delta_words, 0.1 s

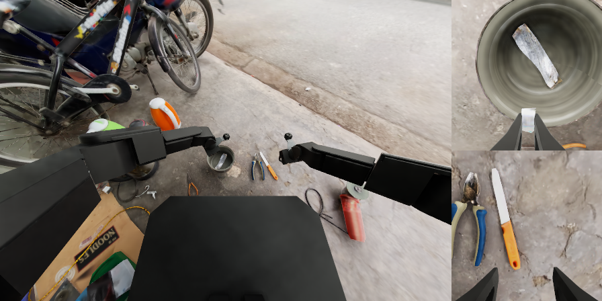R 305 602 290, -4 97 25, 98 -1 19, 49. L -74 612 332, 9 99 6, 46 2 -89, 11. Base. Camera 752, -1 87 49, 100 1 0

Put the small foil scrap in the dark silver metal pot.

R right 0 tipaway 0 open 1 L right 7 down 5 away 10 tipaway 1 ccw 5 close 4 B500500499
